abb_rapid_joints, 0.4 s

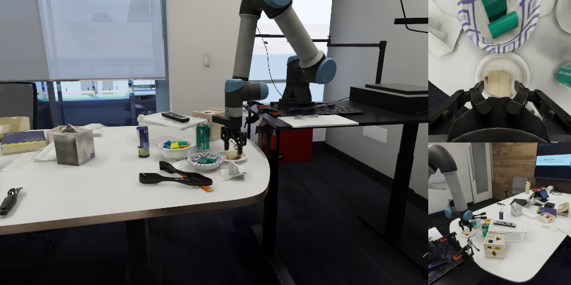R joints -164 -47 129 -171 -90 -12, 393 250 40, 0 0 -100, 47 -88 0, 75. Camera 712 1554 478, -17 -94 -29, -98 18 -1
MoveAbsJ [-164.0,-47.3,128.7,-171.2,-90.1,-12.3], vmax, fine, tool0;
g_MoveTo 74.7;

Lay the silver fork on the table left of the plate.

MoveAbsJ [-165.4,-52.5,131.0,-168.2,-90.2,-17.0], vmax, fine, tool0;
g_MoveTo 21.8;
